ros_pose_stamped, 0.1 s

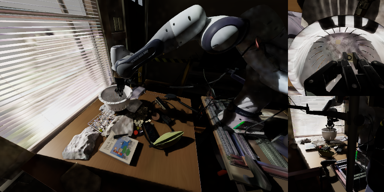R 778 -3 161, 10 1 -99, -2 100 1, 18. Camera 459 493 601, 20 -75 -63, -97 -26 1
pose: {position: {x: 0.7779, y: -0.0026, z: 0.1615}, orientation: {x: -0.009, y: 0.999, z: 0.003, w: 0.052}}
gripper: {position: 0.0177}

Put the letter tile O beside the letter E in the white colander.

pose: {position: {x: 0.7960, y: 0.0010, z: 0.1201}, orientation: {x: 0.008, y: 0.998, z: -0.001, w: 0.054}}
gripper: {position: 0.0000}
